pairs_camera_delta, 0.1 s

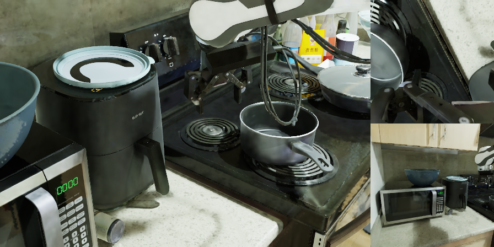R 74 -36 997, 6 80 59, -92 27 -27, 87. Camera 648, 0 -88 -48

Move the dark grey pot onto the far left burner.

position x=+49 y=+6 z=+59 rotation rx=+0.2 ry=-5.0 rz=-10.7 grip=+1
